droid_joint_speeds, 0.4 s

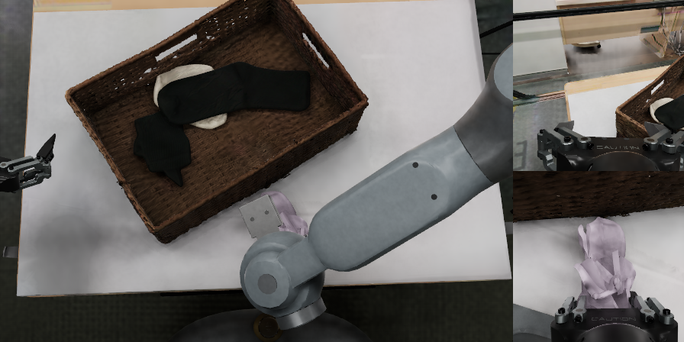R joints 23 77 -101 118 143 9 71, 257 -52 20, 21 -14 -97, 33 -92 21, 42. L joints 102 -39 -55 -125 -51 32 1, 423 336 189, 79 -19 -59, -26 -96 -3, 101. Camera 133 18 1019, 25 -1 -97, -4 -100 0

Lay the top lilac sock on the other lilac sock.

[-0.01, 0.01, 0.00, -0.01, 0.00, 0.00, 0.00, 0.45, 0.00, 0.00, 0.00, 0.00, 0.00, 0.00, 0.00, 0.00]
